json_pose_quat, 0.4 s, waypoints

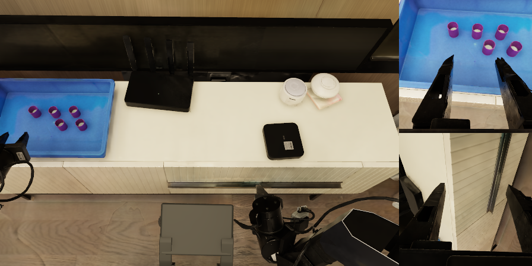R 354 -163 52, 71 2 -70, -70 -2 -71, 60. L 463 452 164, 88 10 -47, 11 -99 0, 39. Camera 150 1 854, 44 0 -90, 3 -100 2
{"right": {"position": [0.354, -0.163, 0.052], "rotation": [0.278, -0.661, 0.643, -0.270], "gripper": 0.060}, "left": {"position": [0.463, 0.452, 0.164], "rotation": [0.028, -0.856, -0.049, -0.513], "gripper": 0.039}}

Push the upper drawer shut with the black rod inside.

{"done": true}
